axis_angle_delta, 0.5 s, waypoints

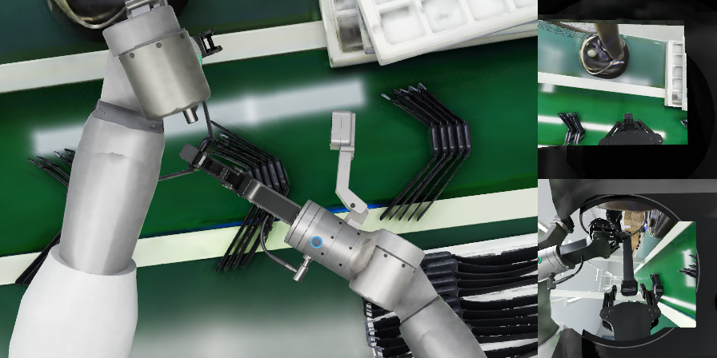R 499 79 168, 62 78 4, 12 -4 -99, 56. L 628 76 189, 48 4 -88, 19 -98 7, 1. Camera 301 -28 847, 23 4 -97, -12 -99 -7

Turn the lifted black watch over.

right position: 0.1 -0.2 -0.2; rotation: -0.68 0.35 -0.64 0.9; gripper: 2.7
left position: 0.0 0.0 0.0; rotation: 0.83 0.52 0.22 0.1; gripper: 0.0
